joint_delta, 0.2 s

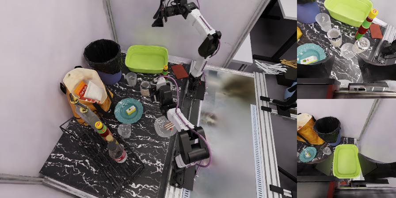R joints -41 89 105 -40 -48 -18, 378 -472 404, 95 18 -26, 18 -98 -1, 86. L joints -59 89 54 9 1 -6, 233 -87 159, 45 -78 -43, -84 -54 10, 83. Camera 142 451 972, 15 -49 -86, -96 -28 0

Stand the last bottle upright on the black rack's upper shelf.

L467569569545489512501
